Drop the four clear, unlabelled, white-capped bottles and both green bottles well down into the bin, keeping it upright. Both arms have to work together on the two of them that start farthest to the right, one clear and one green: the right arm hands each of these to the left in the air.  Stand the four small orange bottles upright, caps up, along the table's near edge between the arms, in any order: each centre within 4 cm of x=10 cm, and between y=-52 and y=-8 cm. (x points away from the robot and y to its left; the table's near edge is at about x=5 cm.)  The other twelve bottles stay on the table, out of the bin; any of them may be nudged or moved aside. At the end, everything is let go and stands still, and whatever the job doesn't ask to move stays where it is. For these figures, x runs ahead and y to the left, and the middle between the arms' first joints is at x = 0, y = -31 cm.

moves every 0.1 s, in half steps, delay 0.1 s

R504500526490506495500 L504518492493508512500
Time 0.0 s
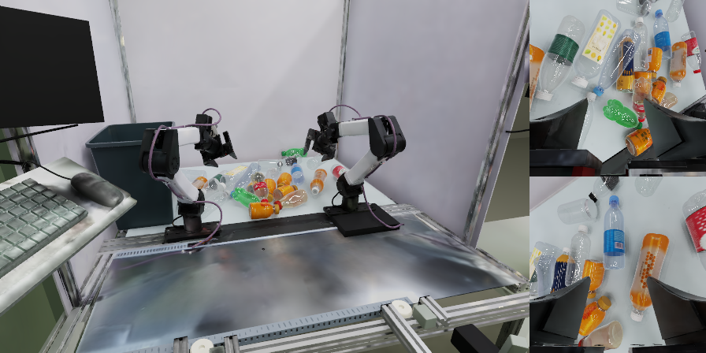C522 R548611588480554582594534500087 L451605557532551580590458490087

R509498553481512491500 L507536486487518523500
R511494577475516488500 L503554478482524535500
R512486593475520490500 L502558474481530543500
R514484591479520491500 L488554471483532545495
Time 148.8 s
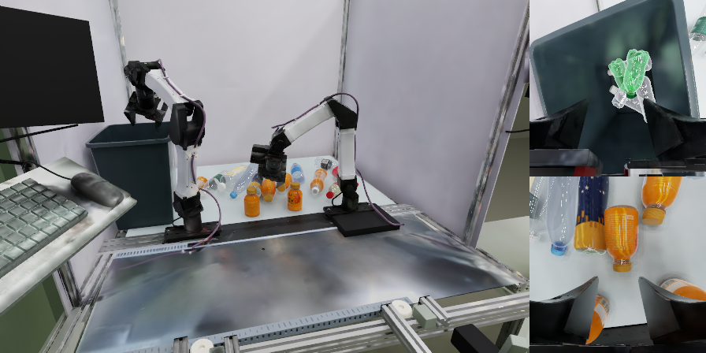C522 R495630549489567573599517499062 L377564541476572565595530502086

R497582516500494496500
R495576514500494498500
R495572512
R497558512
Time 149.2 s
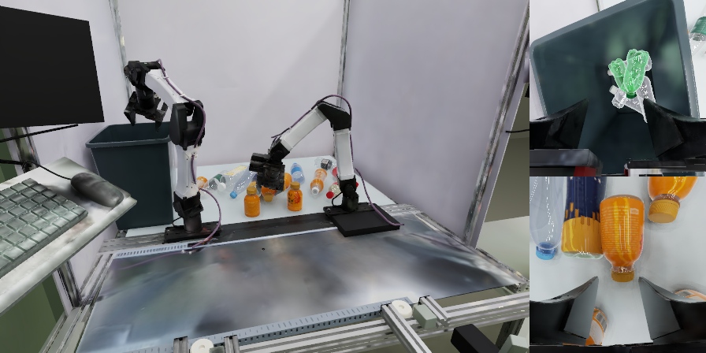C522 R494641551489568573599516500062 L377564541476572565595530502086

R499550510
R506536506
R510526503
R514518501500498494500
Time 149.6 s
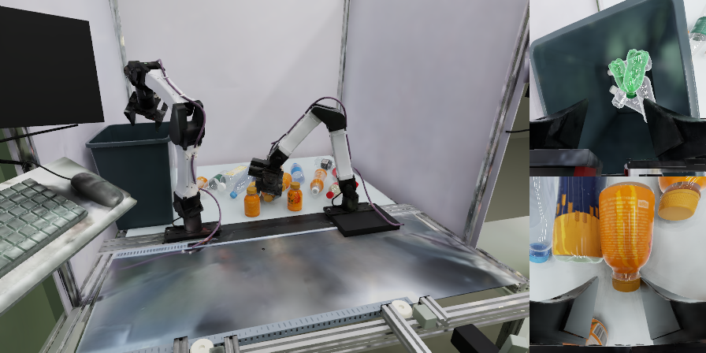C522 R492646553487567573598518500062 L377564541476572565595530502086

R516516499500498494500
R520516499501498492500
R518514499501498492500
R518512499501498492500
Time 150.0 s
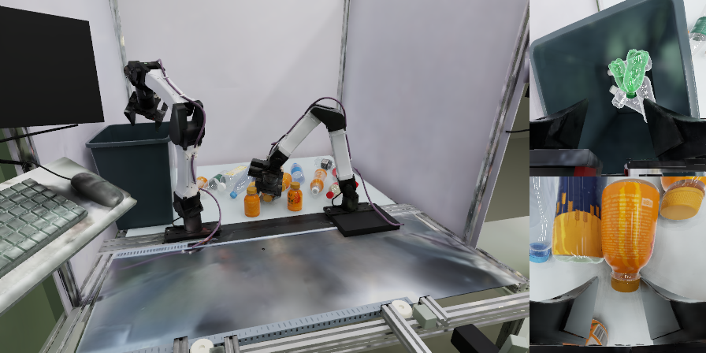C522 R492647553487567573598518501062 L377564541476572565595530502086

R514510501
R510506501500498496460
R504502500500500498460
R500500500500500500460
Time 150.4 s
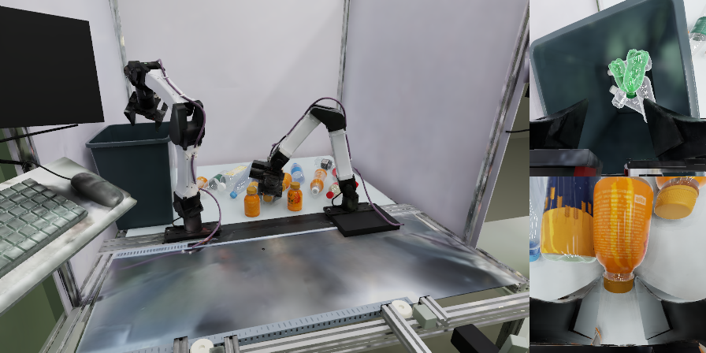C522 R494648552488568573599516502045 L377564541476572565595530502086

R498498502500500500461
R498498500500500500461
R498498502500500502461
R498484500
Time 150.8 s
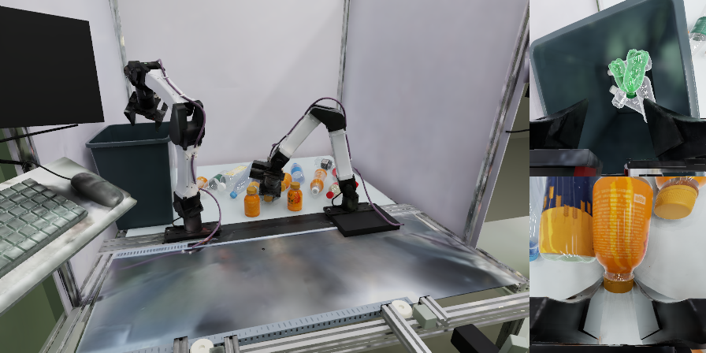C522 R494649552488568573599515502039 L377564541476572565595530502086

R498470498
R500436494
R501402492
R497366488
R493348486501500508490
R505362486
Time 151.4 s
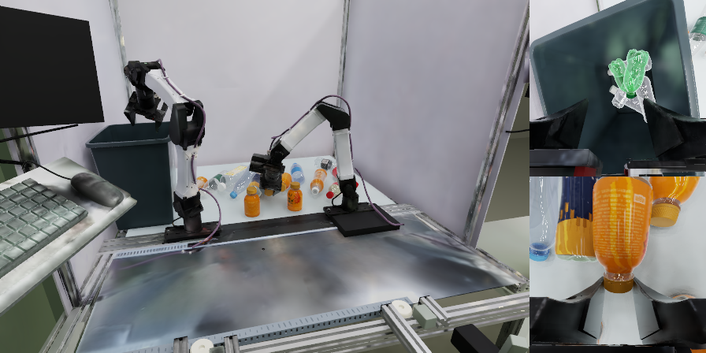C522 R494638552489568573599514502039 L377564541476572565595530502086

R519386485
R521426485
R517452487
R507466488
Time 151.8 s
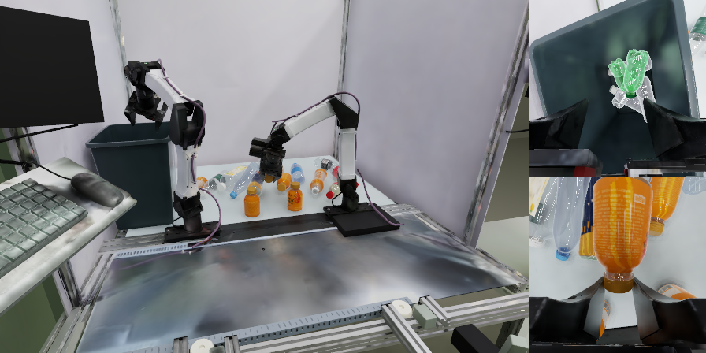C522 R496625552490568573599514501039 L377564541476572565595530502086

R499468490502500506490
R493468490501500510490
R489466489501500510490
R489468491501500510490
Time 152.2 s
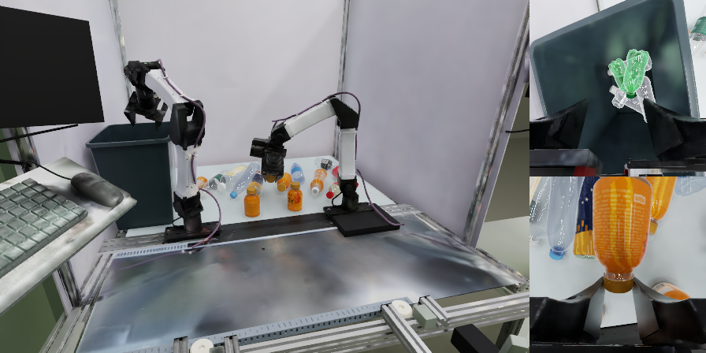C522 R497625551491568572599511501039 L377564541476572565595530502086

R490474497501500508490
R498488502
hold
R502504502
